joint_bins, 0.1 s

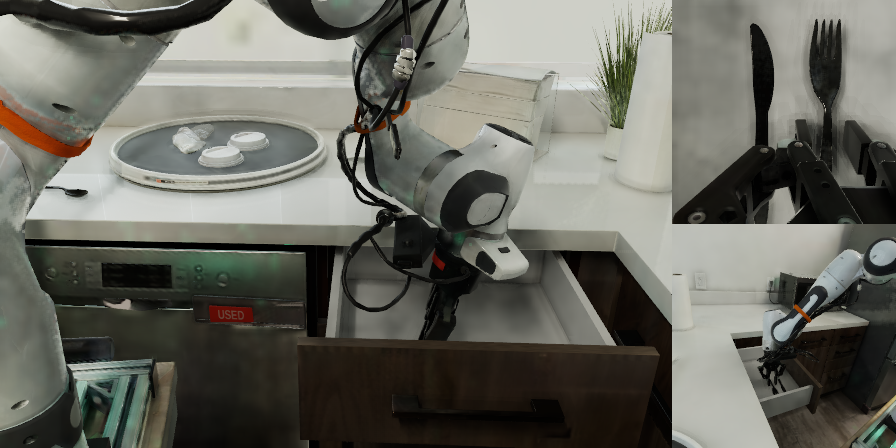R joints 6 43 23 -111 -10 139 47, 303 -473 106, 6 26 -96, 97 -24 -1, 28. Camera -494 -238 667, 91 -11 -40, -12 -99 0

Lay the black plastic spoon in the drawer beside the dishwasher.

126 121 131 126 130 123 127 86
